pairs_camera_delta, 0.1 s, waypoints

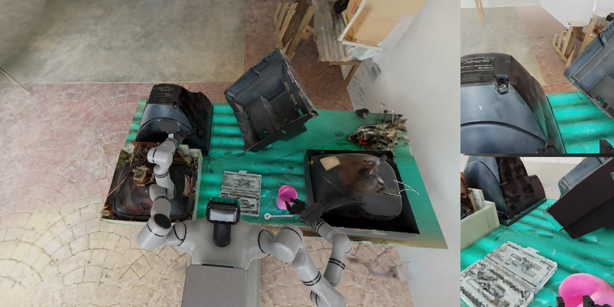R 300 244 1206, -43 -35 83, 85 -46 25, 28. L -219 -120 1216, 19 -41 89, 97 19 -11, 62. Camera 1379, 1 -48 -88

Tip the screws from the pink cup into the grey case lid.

R: position x=+2 y=+3 z=-9 rotation rx=-0.2 ry=-0.1 rz=-0.3 grip=+1
